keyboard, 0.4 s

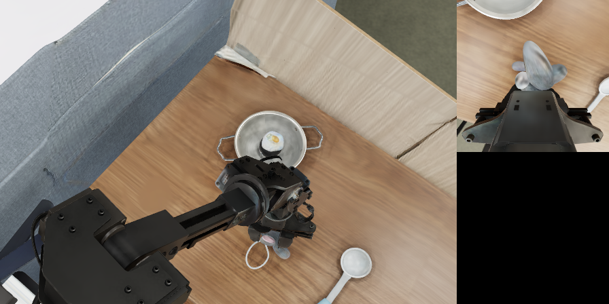R 54 759 235, -1 100 -3, 97 0 -24, 27. Camera 803, 0 91 42, 100 0 0

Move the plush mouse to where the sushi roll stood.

> f1 s6 x7
